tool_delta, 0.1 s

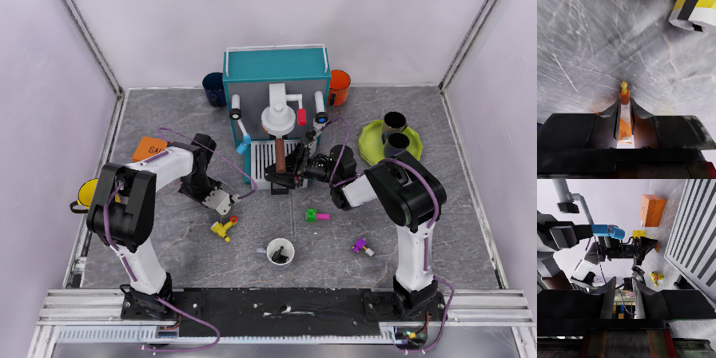R -16 812 479, -97 0 25, 0 100 -1, 32. L -236 937 478, 1 100 1, -55 1 -83, 15. Camera 952, -2 87 49, 100 2 0

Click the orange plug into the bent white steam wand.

R500500500500500500501 L504503479500502497485
